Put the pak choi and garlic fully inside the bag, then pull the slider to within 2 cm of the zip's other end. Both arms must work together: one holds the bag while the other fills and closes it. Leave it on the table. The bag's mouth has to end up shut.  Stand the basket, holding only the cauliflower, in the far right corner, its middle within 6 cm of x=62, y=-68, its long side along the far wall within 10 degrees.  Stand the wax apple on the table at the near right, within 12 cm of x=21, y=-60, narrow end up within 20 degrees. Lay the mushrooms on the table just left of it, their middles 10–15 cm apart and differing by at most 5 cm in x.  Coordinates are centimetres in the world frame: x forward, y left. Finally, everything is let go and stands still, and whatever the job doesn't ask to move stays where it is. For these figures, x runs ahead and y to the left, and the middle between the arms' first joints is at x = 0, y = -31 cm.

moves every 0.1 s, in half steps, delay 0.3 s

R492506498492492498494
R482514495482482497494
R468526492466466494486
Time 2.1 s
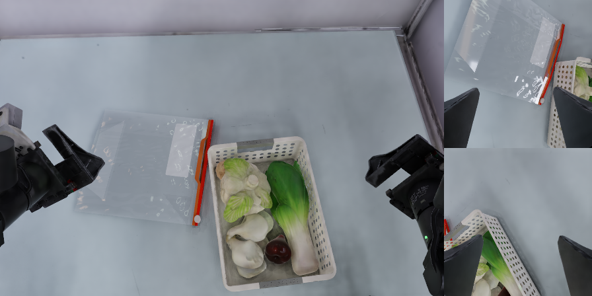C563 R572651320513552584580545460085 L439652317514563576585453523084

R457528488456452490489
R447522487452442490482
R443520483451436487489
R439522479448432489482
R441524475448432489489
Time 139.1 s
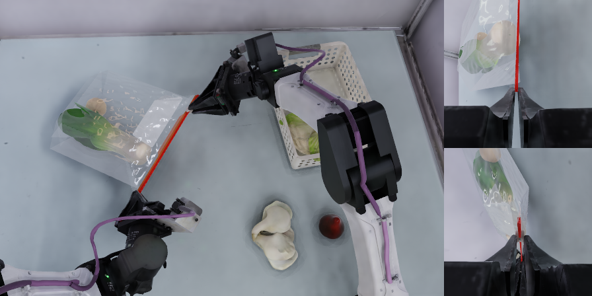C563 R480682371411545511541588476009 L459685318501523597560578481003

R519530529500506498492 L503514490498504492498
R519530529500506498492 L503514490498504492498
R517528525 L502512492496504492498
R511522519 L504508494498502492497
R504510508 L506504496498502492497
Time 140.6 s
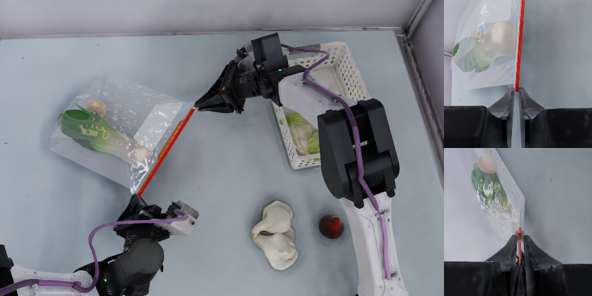C563 R483686375412545513541588475009 L458687316502524597563575480005

hold
hold
hold
R500500500500500500518 L502500500500500502518
R500498500500500500518 L502500500500500500518
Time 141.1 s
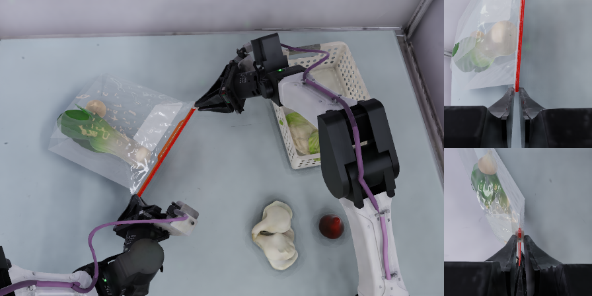C563 R483686375412545514541588475009 L458687316502524597563575480005

R500498498500498500516 L500500502502500502516
R497492490498494506500 L488496505504494508500
R495490488496494506500 L484494507504494508500
R495490488496494506500 L482496505501494510500
R495490488498494506500 L484498505501494510500
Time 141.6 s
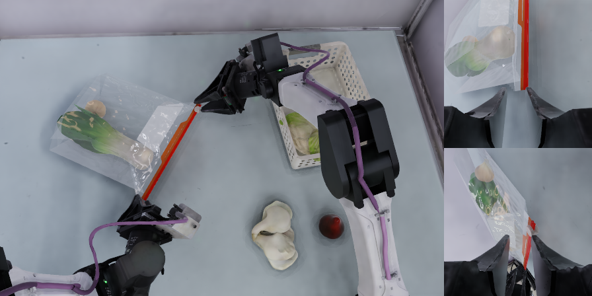C563 R484688377414548517543586474025 L461688316507525597565572476021

R497490490498494506500 L486498503502494508500
R496492492498496504500 L488498503502494506500
R516484491 L491488488
R537476490 L493478474
R539446478 L496452466
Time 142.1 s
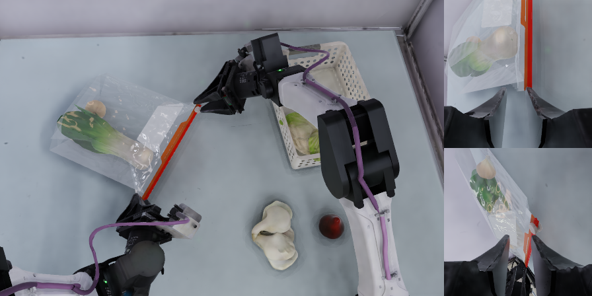C563 R483687376413546515542587475025 L460687316506524597563574478021

R540418466 L500432462
R536378452506496498500 L500412470496500502510
R527348441514490499500 L499398478494500504510
R567368435528474493500 L499392482494500508513
R612408432539462486500 L495396482491500512507
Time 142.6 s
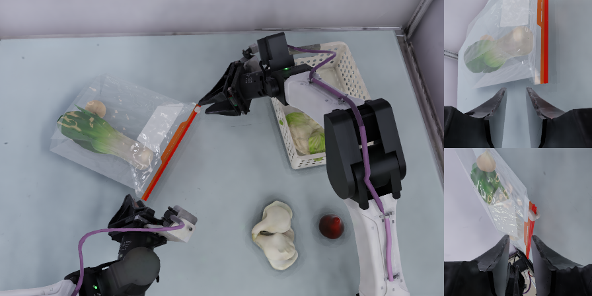C563 R487681373412546514542587473025 L459676312504521598565574482024

R654454434549452480500 L495424482489502515508
R673474439555446479500 L495446484489502515500
R670478426561440477500 L495478486489502513500
R659472412565432479500 L499494488492502510500
R647476397567428479500 L503500490494504504500
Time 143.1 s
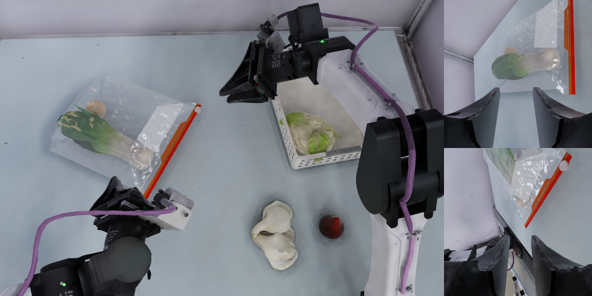C563 R506665365413548509549587502025 L459654311503520598566573483039

R644478389567426481500 L506498490
R646480387569426481500 L508494492
R646482389571426480500 L510492493
R636496393567428475500 L510492495
R621512396563426473500 L508494496
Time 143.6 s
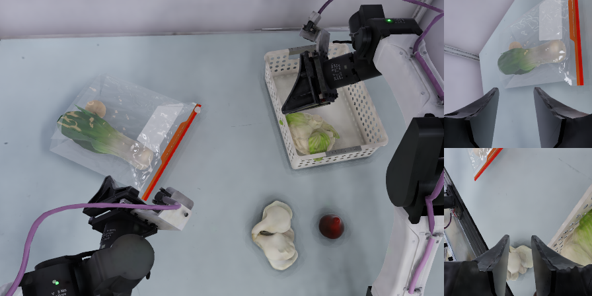C563 R538664353418557501547567557025 L458654310502524597561576480039

R588528414559426473500 L504498498
R565538433559426473500
R538544454559428473500
R524548469559432473500
R515540483553442477500
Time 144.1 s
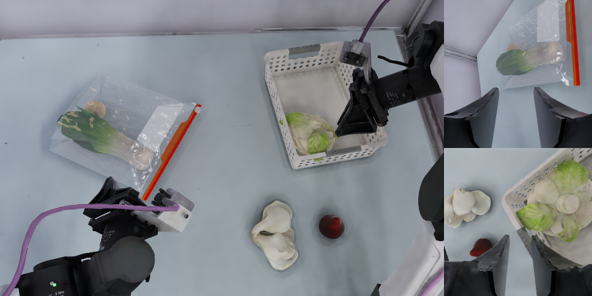C563 R558669342426567498525530592025 L459653309503524597563575479039

R513532489543454478500
R510520491527468483500
R507512484515480489500
R507504478505490490500
R505502472498494492500
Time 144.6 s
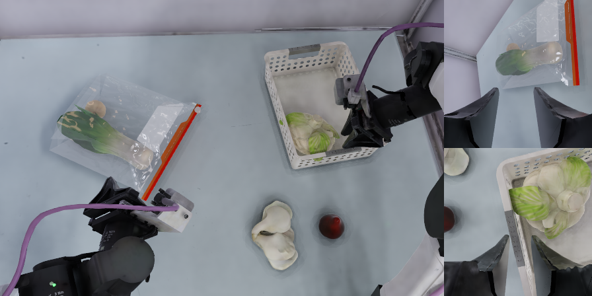C563 R561676343433574499501502600025 L459653309504524597563575479039

R504500470494496494500
R504500470494496494500
R501500472492496496500
R501500476492498496500
R499500480492500498500
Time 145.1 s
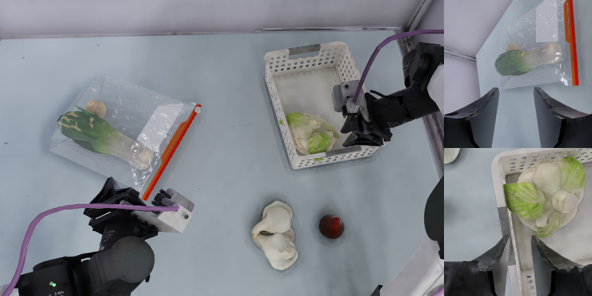C563 R562677343435576500497497600025 L459653309504524597563575479039

R499502486494500500500
R498500492
hold
hold
hold
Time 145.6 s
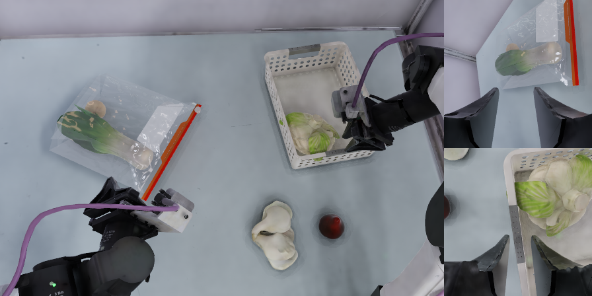C563 R562677340437577498495499600025 L459653309504524597563575479039

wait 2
R500520502500504500500
R500538502500508500500
R500554502500508500500
R501558510504508500500
R503550520510506501500
R503556522508504500500
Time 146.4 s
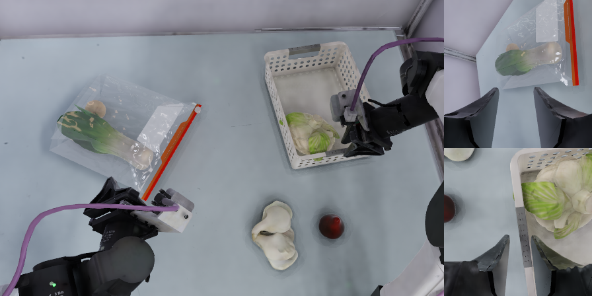C563 R562681337436577495497504600025 L459653309504524597563575479039

R503556522
R505554518
R507554514498502496474
R507554512496502496474
R508554508494502496484
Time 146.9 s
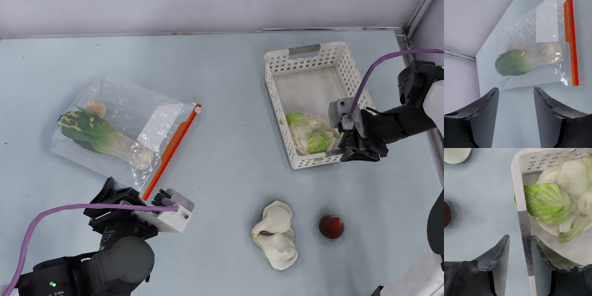C563 R561682338435576501499498600021 L459653309504524597563575479039

R510556501490502494500
R510554501490500494500
R510556501490500494500
R510554501492500494500
R510554501492500494500
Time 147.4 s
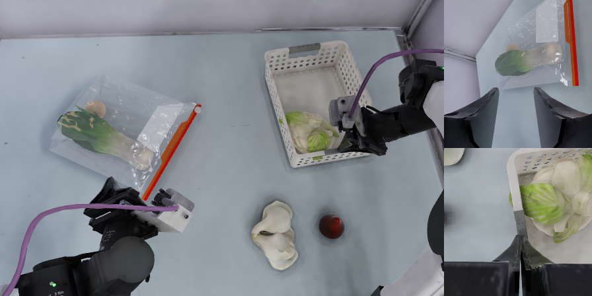C563 R561682340434575502500496600000 L459653309504524597563575479039

R510554501492500494500
R510554501492500494500
R508554500492500494500
R508554500492500494500
R508554500492500494500
R508554500490500494500
R510554501490500494500
R508554500490500494500
R508554500492500494500
R508554500492500494500
R508554500492500494500
R500500500500500500500
hold
hold
R502504502
R502502502
R502502502
R502502502
R502504502
hold
R502502502
hold
R502502502
R502502502
hold
R502502502
R502502502
R502504502
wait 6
R502496500496496496500
R502488500490492492500
R506488506492492492538
R509488510494494494538
R510490505496498498531
R502482498
R496482502502500506500
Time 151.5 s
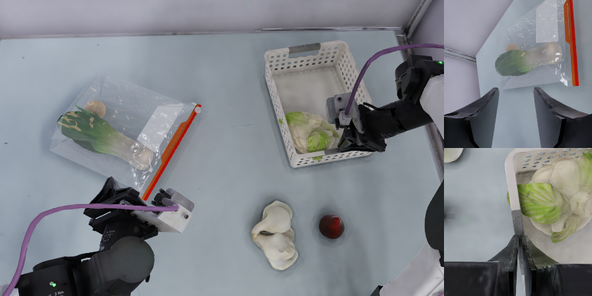C563 R562683341438578499497499600035 L459653309504524597563575479040

R494488504504500508500
R494488504504500508500
R492498502501500510500
R492504500501500510500
R490508497501500510500
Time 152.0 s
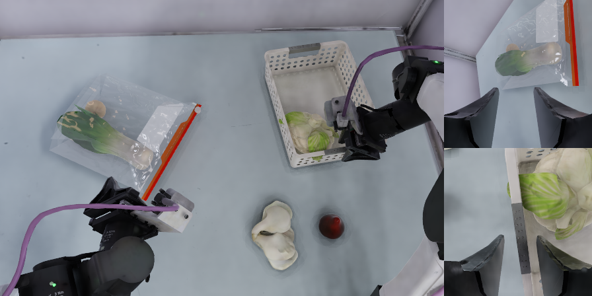C563 R563685341440580497496501600037 L459653309504524597563575479040

R490502499501500510500
R490498501504500508500
R490498503504502508500
R490502501501502510500
R492500500501502510500
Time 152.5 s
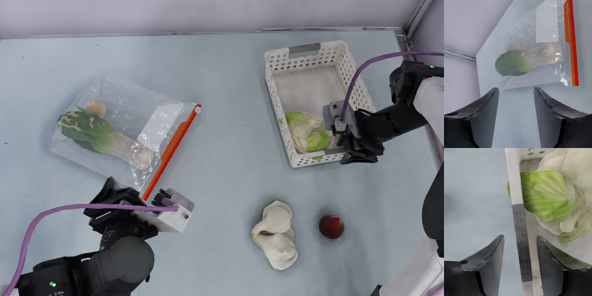C563 R563689341440580496495501600037 L459653309504524597563575479040

R492494502501502510500
R490490499501502510500
R490484499501502510500
R490484499501502510500
R490484497499502510500
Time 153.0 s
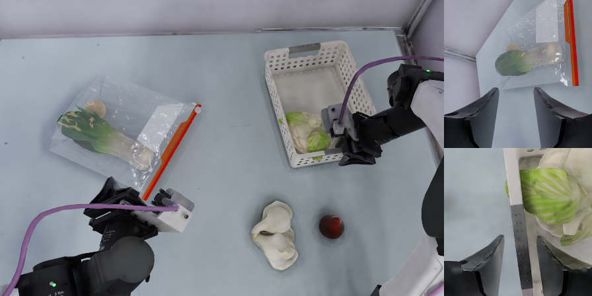C563 R563691341440580497495500600037 L459653309504524597563575479040

R490484497499502510500
R490484497499502510500
R490484497499502510500
R490486497500502508500
R492486498500500506500
R496490500
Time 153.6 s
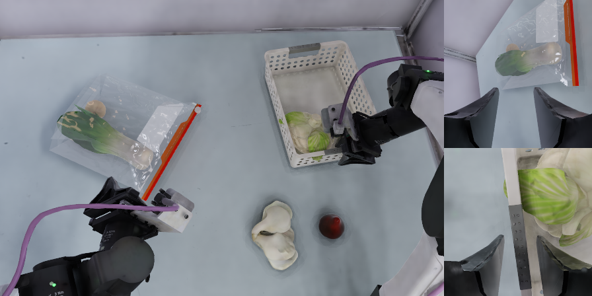C563 R563691341439579497496500600037 L459653309504524597563575479040

R498490500
R500492504
R502494506
R502494506
R504494508
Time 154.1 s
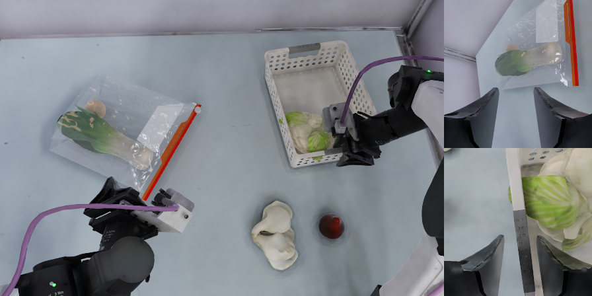C563 R561690340436577496496502600037 L459653309504524597563575479040

R504494506
R502494506
hold
hold
hold
R502498500502500498462
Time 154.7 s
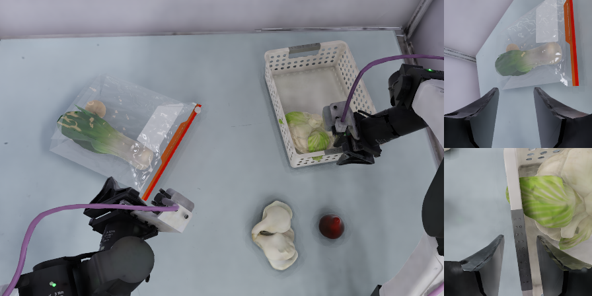C563 R562690341436577497496501600037 L459653309504524597563575479040

R502498500500500498462
R502498502502500498476
R502502498498502498490
R502502498498502498490
R502502498498502500490
hold
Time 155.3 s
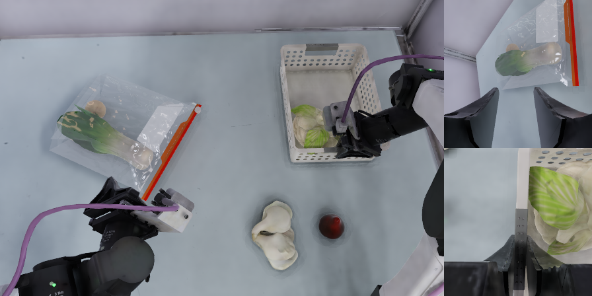C563 R562690341436577497495499600011 L459653309504524597563575479040

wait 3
R492500502498514500490
R482496505498528500490
R472496509498542500490
R463498512500550500490
R455500522502554500490
R456502534502556500490
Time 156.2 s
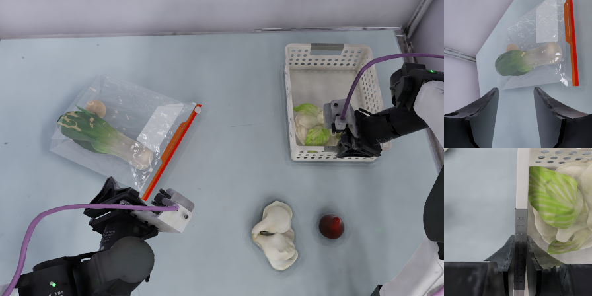C563 R561688341437578503505500600011 L459653309504524597563575479040

R460506546502560500490
R463508552502562500490
R465512558504564500490
R467510558504564498490
R469510566504566498490
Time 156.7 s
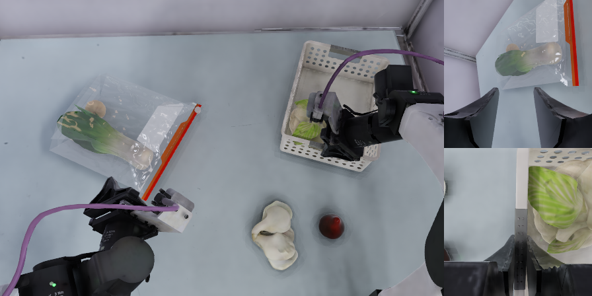C563 R550687344441578522538502593011 L459653309504524597563575479040

R472508571504566498490
R476508579504568498490
R480512585504568498490
R483514601506568498490
R484512613506568498490
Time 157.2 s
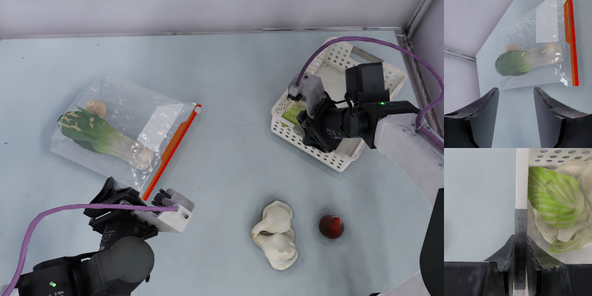C563 R542687352453579540566502575011 L459653309504524597563575479040

R490508622506566498490
R496506626506564498490
R499506606508552498490
R503508602508546496490
R503508598506544496490
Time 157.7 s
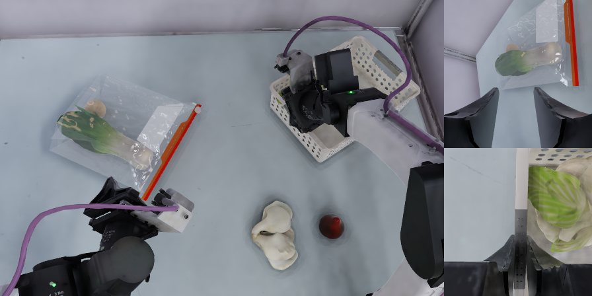C563 R538688370469579552588502548011 L459653309504524597563575479040

R501506600506540496490
R505510604506538496490
R507512602506534496490
R507512594504530496490
R509514591504526496490
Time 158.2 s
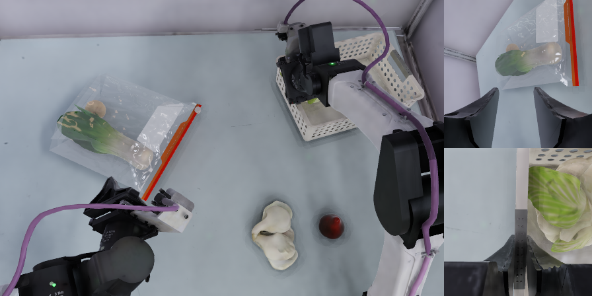C563 R538688387483579558597502526011 L459653309504524597563575479040

R510514581504522494490
R508514573504518494490
R513516565504516494490
R513516555504514494490
R514516547504512494490
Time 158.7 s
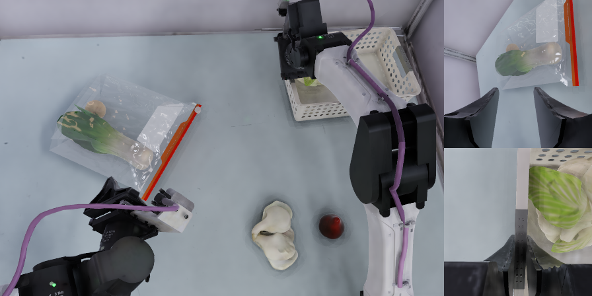C563 R537688400491579560599502513011 L459653309504524597563575479040

R514516541504510494490
R514516539504508494490
R514518539504508494490
R514518539506508494490
R514518537504508494490
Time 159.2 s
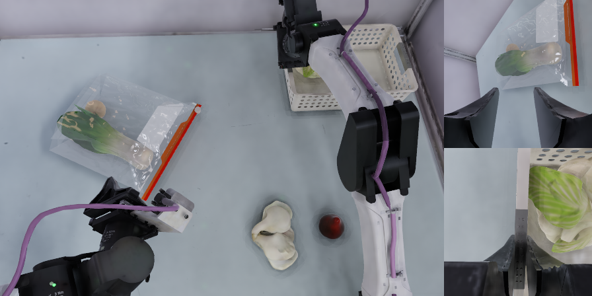C563 R538688407494580560600502507011 L459653309504524597563575479040

R514518533504506494490
R513518529504504496490
R513520523504504494490
R511518521506502494490
R511518521506502494490
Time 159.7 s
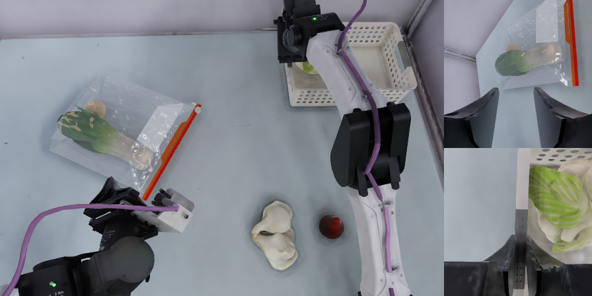C563 R538688410496580560600501505011 L459653309504524597563575479040

R511518521506502494490
R511518521506502494490
R511518521506502494490
R509516518504502496490
R505510514
R499504510
R500504506
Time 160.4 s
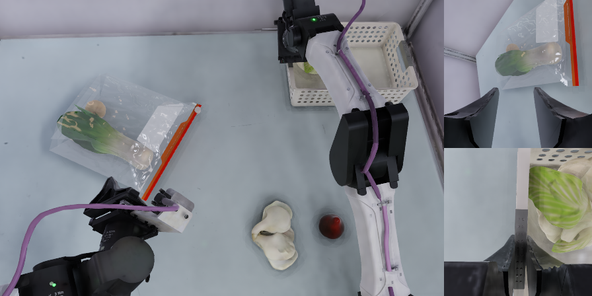C563 R540690411498579561600499504011 L459653309504524597563575479040

R498504502
R496504500
R496504498
R496504498
R496504498
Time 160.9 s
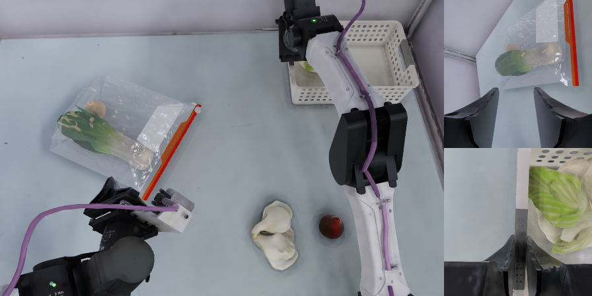C563 R540690412499578563600499503011 L459653309504524597563575479040

R496504498
R496504496
R496504494
R496504494
R498504494498498500522
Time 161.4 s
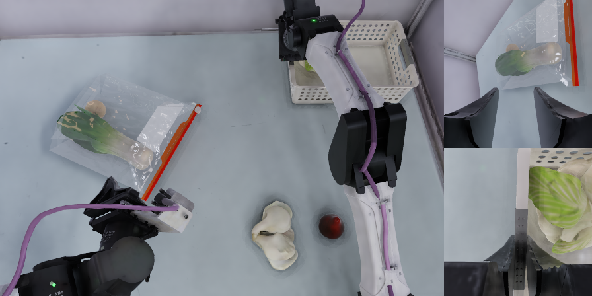C563 R540690413499578563600499503011 L459653309504524597563575479040

R498504494498500500522
R498504494498500500520
R500502496
hold
hold
hold
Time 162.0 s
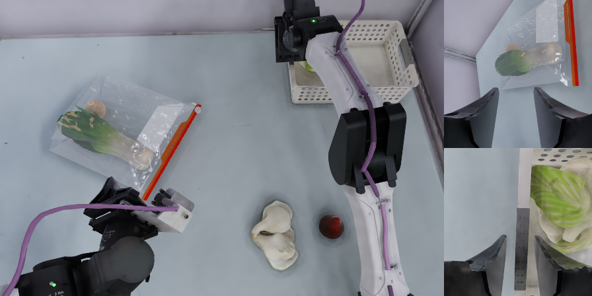C563 R540691412498578562600499503031 L459653309504524597563575479040

R498478492
R499460486
R499436478
R500412470
R498378454
R499342442508500500500
R497316434512500503500
R494314426512500503500
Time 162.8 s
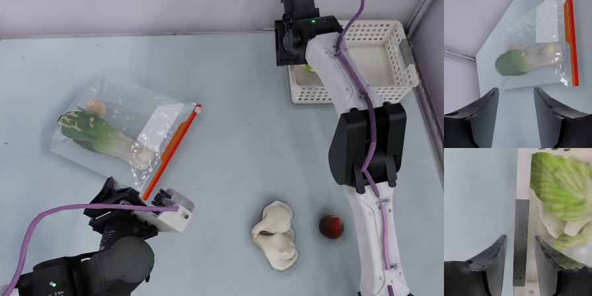C563 R541691409499582558600498503031 L459653309504524597563575479040

R493350436508502500500
R495398440
R500446456
R504462470
R505458480
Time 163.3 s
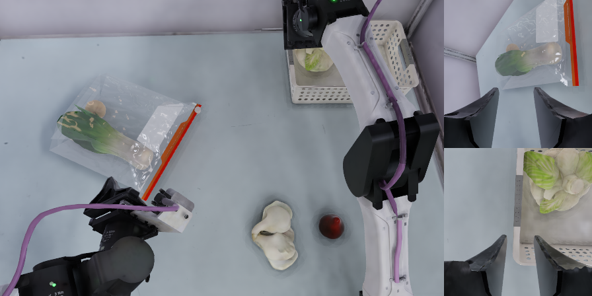C563 R540665400497578563600500505031 L459653309504524597563575479040

R505454486506504500500
R503452490508504500500
R502452492508504500500
R502454492508504500500
R502458494508504500500
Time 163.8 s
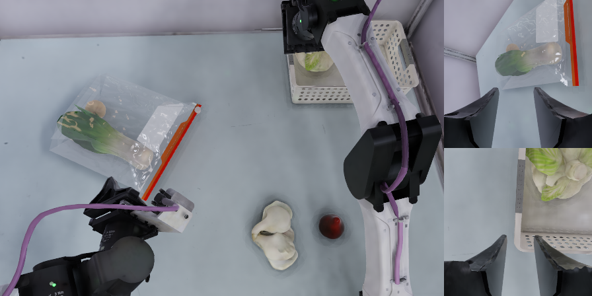C563 R540666397498581559600499505031 L459653309504524597563575479040

R500468498508502500500
R498482502
R498498504
R500508506
R500510506
